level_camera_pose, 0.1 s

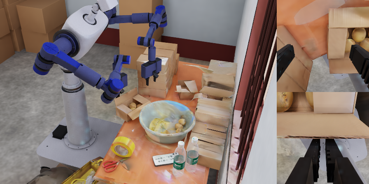R -138 1174 1665, 0 100 0, -71 0 -70, 6. L 83 1080 1701, 0 100 0, -72 0 -69, 61. Camera 1293, 0 56 83, 100 0 0
R466794666500600500429500430006 L521770675500600500428500431061

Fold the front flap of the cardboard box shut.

R468793664501600500429500430005 L521770675500600500428500431062
